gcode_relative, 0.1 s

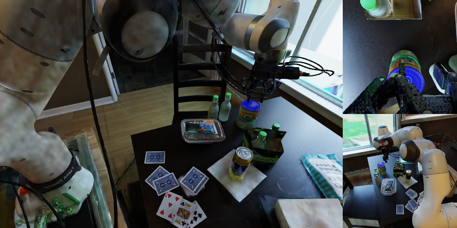R 740 -99 209, 2 -3 -100, -73 69 -3, 46. Camera 161 -405 629, 38 66 -65, 85 -52 -3

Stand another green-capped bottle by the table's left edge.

G91 G1 X-0.5 Y-14.0 Z0.3
